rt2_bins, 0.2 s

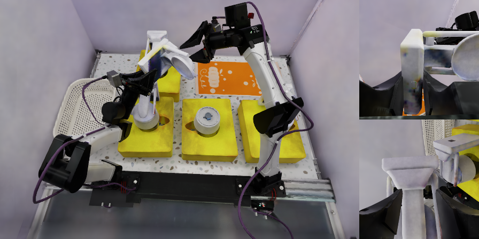R 391 20 368, 22 88 -42, -13 -40 -91, 53. L 332 146 334, 73 -42 54, -65 -68 35, 24. Camera -165 18 893, 47 3 -88, 4 -100 -1

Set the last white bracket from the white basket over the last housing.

0 118 136 125 128 128 128 99 128 128 128 128 128 128 255
